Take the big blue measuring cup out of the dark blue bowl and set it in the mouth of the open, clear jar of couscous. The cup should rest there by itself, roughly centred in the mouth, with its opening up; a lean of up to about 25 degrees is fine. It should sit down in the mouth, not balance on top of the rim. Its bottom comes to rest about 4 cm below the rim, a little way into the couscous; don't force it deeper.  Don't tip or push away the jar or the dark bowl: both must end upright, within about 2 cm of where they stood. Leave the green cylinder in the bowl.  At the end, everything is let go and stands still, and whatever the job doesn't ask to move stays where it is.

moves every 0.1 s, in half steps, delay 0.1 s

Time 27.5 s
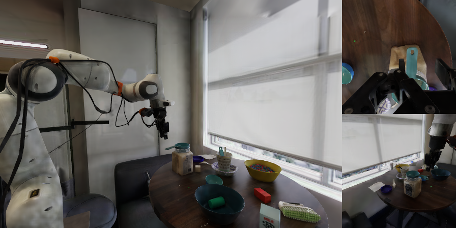C504 R490549454514599508455499589048e400485358

hold
hold
hold
hold
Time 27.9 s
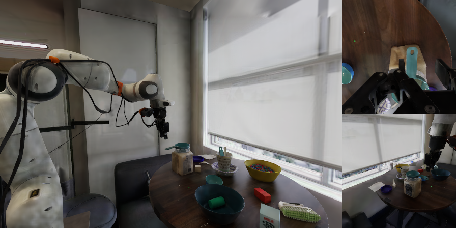C504 R490549454514599508455499589048e400485358

hold
hold
hold
hold
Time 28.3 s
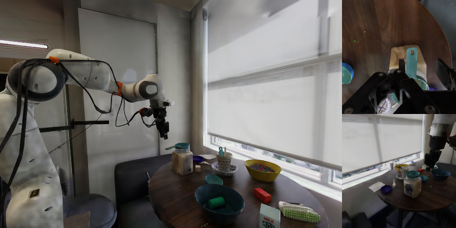C504 R490549453514599508455499589048e400485358

done
